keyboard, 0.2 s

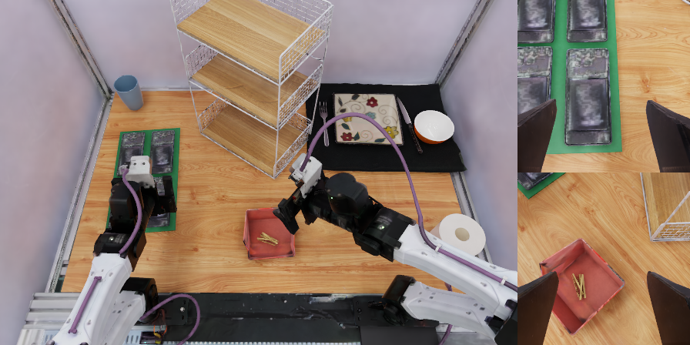R 52 762 377, -71 40 58, 63 0 77, 86. L -294 839 438, -4 46 89, 100 0 4, 86. Camera 971, -2 86 51, 100 2 0

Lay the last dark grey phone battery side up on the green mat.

-
